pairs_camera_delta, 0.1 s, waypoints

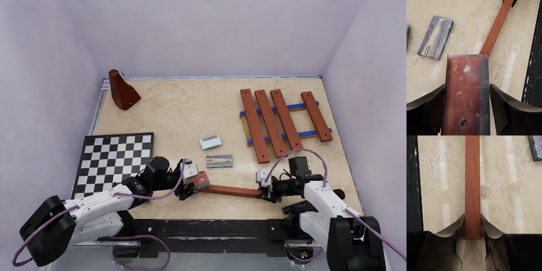R 210 221 943, -79 21 57, 13 -86 49, 20. L -32 172 920, 85 0 53, 30 82 -48, 63. Camera 963, -3 -51 -86

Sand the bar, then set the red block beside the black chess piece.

R: position x=-1 y=+0 z=+0 rotation rx=+0.4 ry=-0.8 rz=+0.2 grip=-20 | L: position x=+2 y=+1 z=+9 rotation rx=+1.6 ry=+1.3 rz=-0.4 grip=-41
